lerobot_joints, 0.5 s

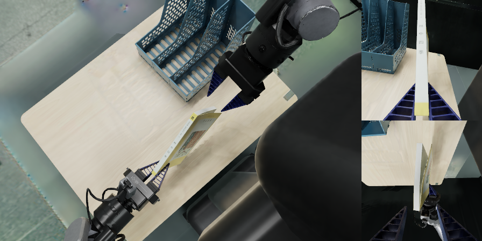R joints -64 -89 78 -133 -107 32 42, 238 -92 300, 0 60 -80, -100 -1 -1, 49. L joints -17 51 -59 -65 -14 -68 47, 213 109 157, 9 -99 -9, -98 -11 17, 17. Camera 170 86 978, 13 -11 -99, -65 -76 0
{"right_j1.pos": -64.2, "right_j2.pos": -88.6, "right_j3.pos": 77.6, "right_j4.pos": -133.1, "right_j5.pos": -106.5, "right_j6.pos": 31.8, "right_j7.pos": 41.6, "right_grip.pos": 48, "left_j1.pos": -16.8, "left_j2.pos": 50.6, "left_j3.pos": -59.1, "left_j4.pos": -64.5, "left_j5.pos": -13.6, "left_j6.pos": -68.0, "left_j7.pos": 47.3, "left_grip.pos": 16}

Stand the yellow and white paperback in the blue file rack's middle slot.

{"right_j1.pos": -59.4, "right_j2.pos": -88.8, "right_j3.pos": 76.5, "right_j4.pos": -132.2, "right_j5.pos": -112.7, "right_j6.pos": 28.2, "right_j7.pos": 33.0, "right_grip.pos": 48, "left_j1.pos": -22.5, "left_j2.pos": 52.7, "left_j3.pos": -59.4, "left_j4.pos": -66.4, "left_j5.pos": -18.3, "left_j6.pos": -67.1, "left_j7.pos": 49.7, "left_grip.pos": 0}
